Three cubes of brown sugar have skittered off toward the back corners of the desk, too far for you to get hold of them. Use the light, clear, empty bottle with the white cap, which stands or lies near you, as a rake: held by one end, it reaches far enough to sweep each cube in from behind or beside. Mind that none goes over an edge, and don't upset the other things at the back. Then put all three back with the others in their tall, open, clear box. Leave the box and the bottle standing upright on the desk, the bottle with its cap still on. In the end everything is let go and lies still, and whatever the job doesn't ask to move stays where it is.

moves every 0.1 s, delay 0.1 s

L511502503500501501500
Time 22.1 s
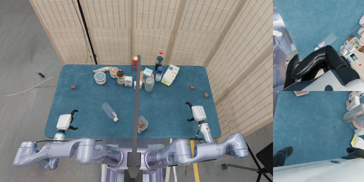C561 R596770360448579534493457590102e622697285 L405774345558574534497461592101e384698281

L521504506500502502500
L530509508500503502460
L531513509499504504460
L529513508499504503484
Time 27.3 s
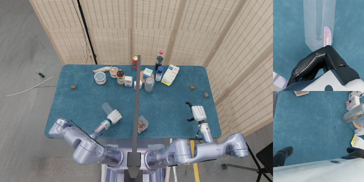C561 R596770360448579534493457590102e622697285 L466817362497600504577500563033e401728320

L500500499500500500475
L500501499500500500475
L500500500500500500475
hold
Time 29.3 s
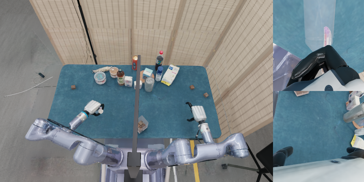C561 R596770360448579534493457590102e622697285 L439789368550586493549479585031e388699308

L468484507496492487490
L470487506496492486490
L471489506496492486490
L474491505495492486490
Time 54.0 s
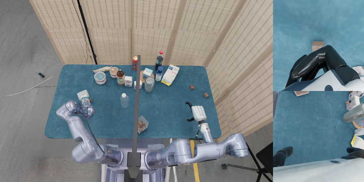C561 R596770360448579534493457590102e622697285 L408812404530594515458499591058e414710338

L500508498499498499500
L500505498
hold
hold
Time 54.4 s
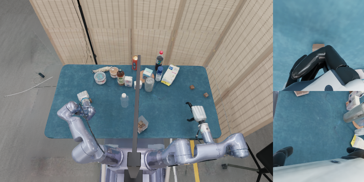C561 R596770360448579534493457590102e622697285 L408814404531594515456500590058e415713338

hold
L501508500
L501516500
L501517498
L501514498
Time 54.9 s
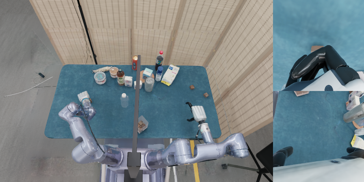C561 R596770360448579534493457590102e622697285 L408817404531594515456500590058e415716338

L500507499500500501460
L500503498500500500460
L499501499500500500465
L499500499500500500474
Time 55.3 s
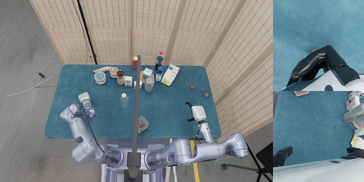C561 R596770360448579534493457590102e622697285 L408820404531594515456500590032e416718338

L500500500500500500474
L500500500500500500474
L504491497500501500490
L508481495
L519474492501505501490
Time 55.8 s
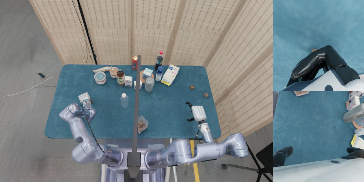C561 R596770360448579534493457590102e622697285 L410818403531594514457501590032e416716338

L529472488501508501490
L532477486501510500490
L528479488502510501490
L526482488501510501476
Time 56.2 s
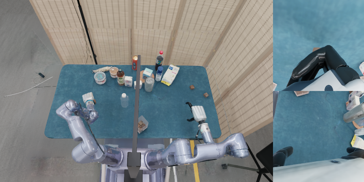C561 R596770360448579534493457590102e622697285 L421809397532594511467500594015e415708339

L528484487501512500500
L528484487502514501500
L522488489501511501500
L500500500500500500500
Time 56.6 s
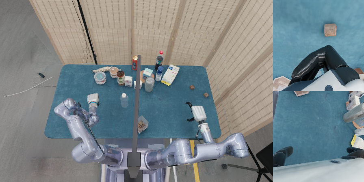C561 R596770360448579534493457590102e622697285 L431803392533594507482499598000e414704339

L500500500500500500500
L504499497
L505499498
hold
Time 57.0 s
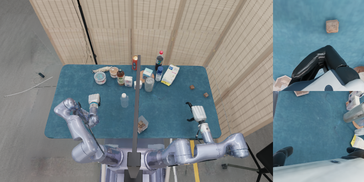C561 R596770360448579534493457590102e622697285 L434802391533594506486499599000e414703339

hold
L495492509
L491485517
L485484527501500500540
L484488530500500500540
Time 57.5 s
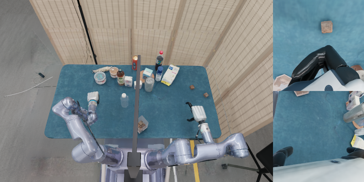C561 R596770360448579534493457590102e622697285 L431799395533594506486499599007e413700338

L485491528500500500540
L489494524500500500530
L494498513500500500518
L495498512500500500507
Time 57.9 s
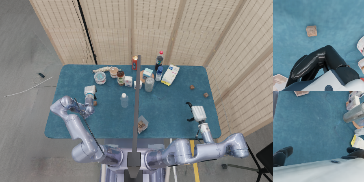C561 R596770360448579534493457590102e622697285 L425796406533594506486498599055e413695337

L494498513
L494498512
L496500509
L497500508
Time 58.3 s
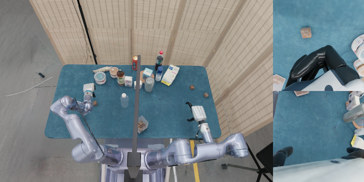C561 R596770360448579534493457590102e622697285 L423795410532594506486498599057e413695338

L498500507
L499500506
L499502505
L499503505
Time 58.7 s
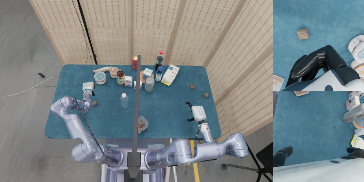C561 R596770360448579534493457590102e622697285 L421795413532594506486498599057e413696338

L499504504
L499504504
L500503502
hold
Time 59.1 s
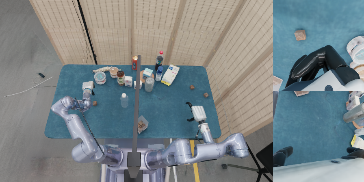C561 R596770360448579534493457590102e622697285 L420796415532594506486498599057e414697338

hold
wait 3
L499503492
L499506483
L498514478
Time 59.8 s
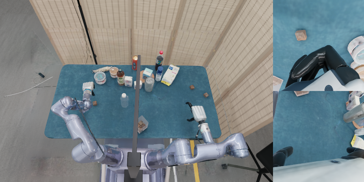C561 R596770360448579534493457590102e622697285 L421797413533594506486498599057e413698338

L497518480
L498520480499498500500
L499519483
L499511491500498500500
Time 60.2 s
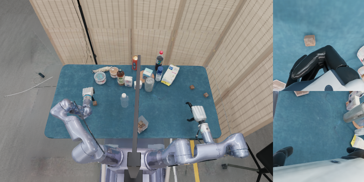C561 R596770360448579534493457590102e622697285 L420804405533594506485499599057e411703336

L499510491500497500500
L499510492500496500500
L500510491499496499500
L500507494499497500500
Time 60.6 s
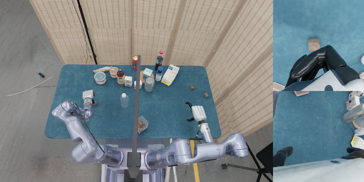C561 R596770360448579534493457590102e622697285 L420808402533594508480499598058e411707336

L499507495500497500500
L501507495
L499505496500498500500
L499504498
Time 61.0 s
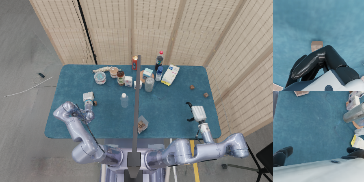C561 R596770360448579534493457590102e622697285 L420811399533594508477499597058e411710336

L499505498
L499506498499499500500
L499505498
L500503499
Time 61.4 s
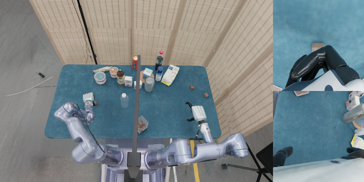C561 R596770360448579534493457590102e622697285 L419813399533594508476500597058e412711336

hold
hold
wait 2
L499507500
L499515500
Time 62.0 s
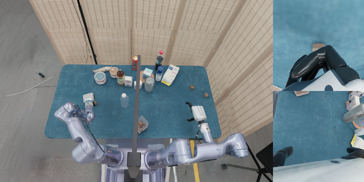C561 R596770360448579534493457590102e622697285 L419814399533594508476500597058e412712336

L501517499
L502514498
L501507499500500500460
L501503499500500500460
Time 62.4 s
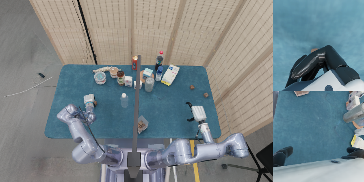C561 R596770360448579534493457590102e622697285 L419819399533594508475500597049e413717336

L500500500500500500466
L500500500500500500474
L500500500500500500474
L500500500500500500474
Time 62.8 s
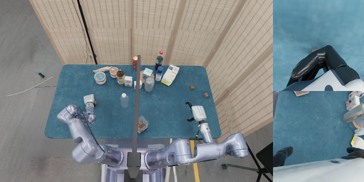C561 R596770360448579534493457590102e622697285 L419820399533594508475500597032e413717336

L504489498
L508479496500501500490
L521472492501505500490
L530471486502508500490
L534476485502511500490
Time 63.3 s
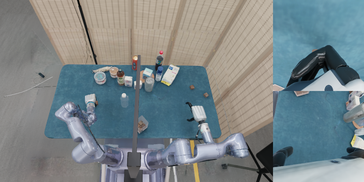C561 R596770360448579534493457590102e622697285 L426812395533594506480500598032e412711337

L529479488502511501490
L526482487501511501490
L527483487501513500490
L528483487501514500490
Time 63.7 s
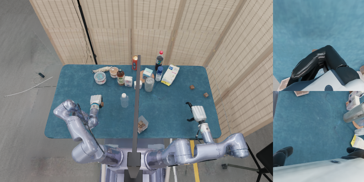C561 R596770360448579534493457590102e622697285 L438804389534594502496499600032e413706338

L524486489501512501490
L524487489502512501490
L527487487502514500490
L525489488501512500490
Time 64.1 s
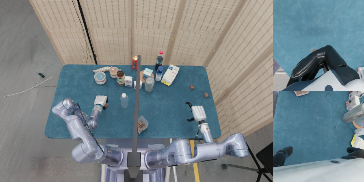C561 R596770360448579534493457590102e622697285 L449799383533594498515497599032e413702338

L525490488501512500490
L528489486501514500490
L525490488501513500490
L526490487501513500490
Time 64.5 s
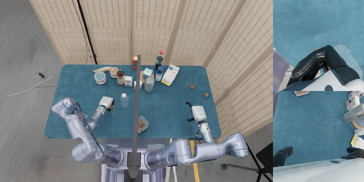C561 R596770360448579534493457590102e622697285 L460794378532595493533496594032e414700338

L529490485501514501490
L527492487501512500490
L526493487501512500490
L529493484500514501490
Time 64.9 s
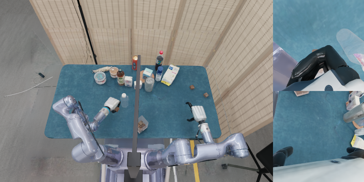C561 R596770360448579534493457590102e622697285 L470791373529595489549495587032e416697339

L527493485500513500490
L526494487501513500490
L529495485501514501490
L527495486501512500490
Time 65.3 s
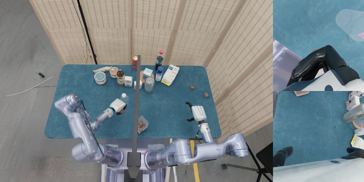C561 R596770360448579534493457590102e622697285 L480789368526595485563495578032e419695341

L527496485500514500490
L530497484501517500490
L521497490501512500490
L519498490501512500490
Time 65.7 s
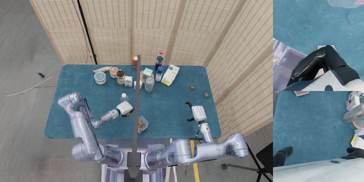C561 R596770360448579534493457590102e622697285 L492787361522596481579494561032e423693343

L523498489501516501490
L525498487501519501490
L523499489502520501490
L520500490502520501490
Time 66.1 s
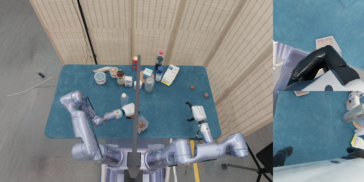C561 R596770360448579534493457590102e622697285 L501787357517596477591494542032e427690343

L519500491502520501490
L517501492503520501490
L514502493503518501490
L508502494502512501490
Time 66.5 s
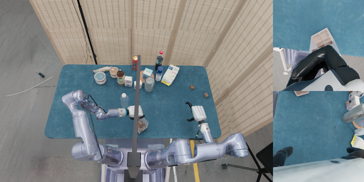C561 R596770360448579534493457590102e622697285 L509787353510596475599494516032e429689344

L508502495502509500490
L508502496501508500490
L508502496501508501490
L506502497501506501490
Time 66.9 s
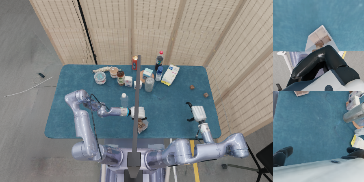C561 R596770360448579534493457590102e622697285 L512788351506597475600495503032e432689345

L505502496501504500490
L504503497501503500490
L505503497500503500490
L505503497
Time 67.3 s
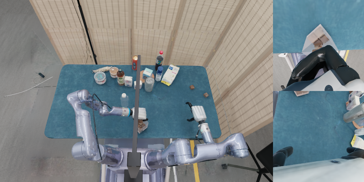C561 R596770360448579534493457590102e622697285 L514789350504597476600495498032e434690345

L503501498
L502500499
hold
hold
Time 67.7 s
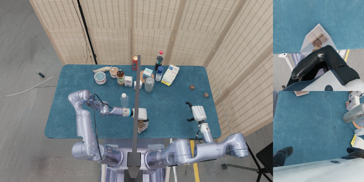C561 R596770360448579534493457590102e622696285 L515789350504597476600495497032e435691346

hold
R490496503 L501507500
R480493507500499499500 L501515501
R470492511500498499463 L500517500
R468494512499498499463 L500514499
R472496509499498500489 L500510499
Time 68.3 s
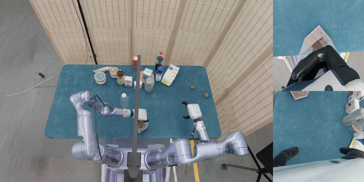C561 R587768363450580533490457590072e621696287 L515794350504597476600495497032e436695347

R473497509499497499500 L500508499
R468498511499496499500 L499508500
R464496512500496499500 L499508500
R478498507 L500505499
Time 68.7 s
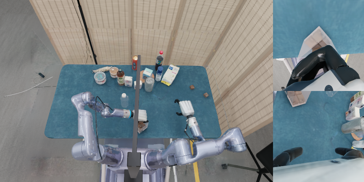C561 R575767367450582530485458590064e621697292 L515798350504597476600495497032e437699347

R478498507499497499500 L500504499
R472499510498496497500 L500504500
R463497512499495498500 L500505500
R477499507499497499500 L500503499
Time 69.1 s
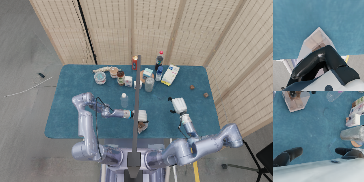C561 R566766370452583527480460589064e620698297 L515799351504597476600495497032e437700347

R477499507499496499500 L499501499500501500518
R472499510499495496500 L499500499500501500518
R463497511498493497500 L500500500500501500513
R478499506498496499500 L500500500500500500505
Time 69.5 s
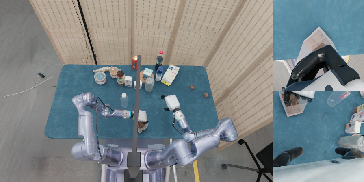C561 R553766374455586522471462588064e617700305 L515800350504597475600495496037e437700347

R478499507499495498500 L500492500
R471500510499494495500 L500484499
R463498511499492495500 L500479501
R464500510497492496500 L491479502
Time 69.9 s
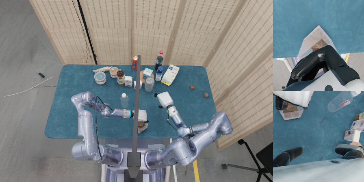C561 R542765378458589517462465586064e612699314 L515796350504597475600495496037e436697347

R465500511498492495500 L482479502
R465499512498492495500 L478479502
R466500511498493495500 L473483502501500500540
R467500511499493495500 L467486502501500500540
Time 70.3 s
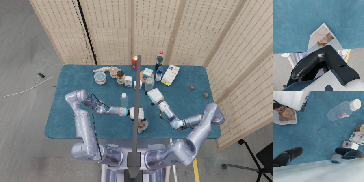C561 R528765382463592510450471582064e603696325 L508788350504597475600495496048e432688344

R466501509498493496500 L464489502500500500540
R478501506499495497500 L477492502500501500526
R477501507499494496500 L477493502501501500512
R471503510498493495500 L472491501
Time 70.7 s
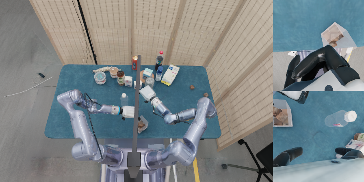C561 R516766386468595506441476577064e594693331 L497784350504597475600495496095e426683341

R467501509498492495500 L469492502
R467503509498491494500 L470492502
R466504510498490493500 L469492501
R476504506498493495500 L478494501
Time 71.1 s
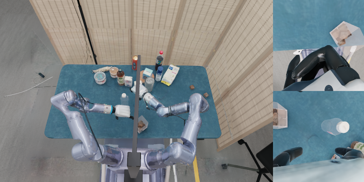C561 R504766391476597500431483570064e583689336 L485780351504597475600495496095e421679338

R478505505498493495500 L480495501
R475507508498492494500 L476494500
R472507507498491494500 L474495501
R476508506498491494500 L478496501
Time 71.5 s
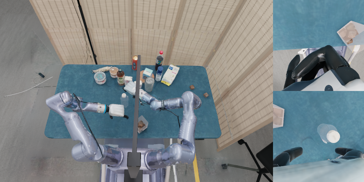C561 R493768394484599496423490563064e574687339 L475778351504597476600495496095e418678335

R487505503498495496500 L487498500
R490506502499496497500 L488499500
R489508503499496497500 L488498500
R490506502499496497500 L489499500
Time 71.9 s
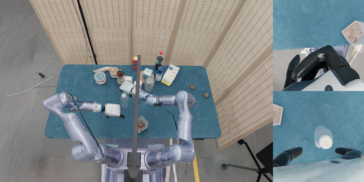C561 R487771396490599493418496557064e568687341 L470777351504597476600495496095e415677333

R492506501499497498500 L492500499
R494507501500498498500 L492501499
R494507500 L493502500
R495504501500498499500 L495502499
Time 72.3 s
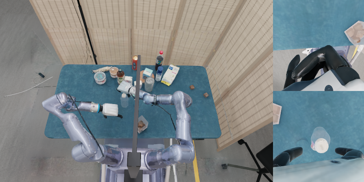C561 R484773397493599491416499554064e564689341 L466777352504597476600495496095e414678333

R498505501 L497501499
R498505501
R499507500
R498505500500499499500
